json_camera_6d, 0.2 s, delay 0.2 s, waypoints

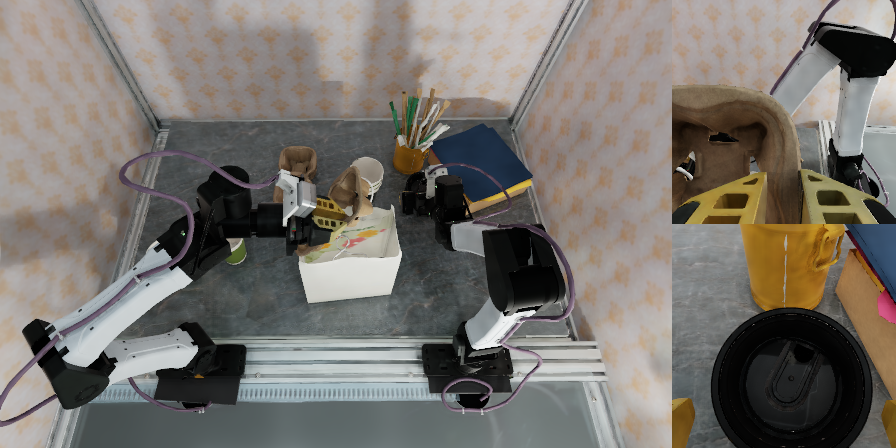R 240 -85 1070, -9 -44 90, 99 -14 4, 93. L 11 -5 664, 99 0 14, 7 86 -50, 11. Camera 970, -1 -49 -87
{"right": {"position": [0.240, -0.085, 1.070], "rotation": [-0.108, -0.889, -0.444, 0.990, -0.138, 0.036], "gripper": 0.093}, "left": {"position": [0.011, -0.005, 0.664], "rotation": [0.120, -0.504, -0.855, 0.074, 0.863, -0.499], "gripper": 0.011}}

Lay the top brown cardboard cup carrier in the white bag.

{"right": {"position": [0.239, -0.085, 1.070], "rotation": [-0.107, -0.890, -0.443, 0.990, -0.136, 0.035], "gripper": 0.093}, "left": {"position": [0.019, 0.015, 0.707], "rotation": [0.085, -0.503, -0.860, 0.113, 0.863, -0.493], "gripper": 0.007}}
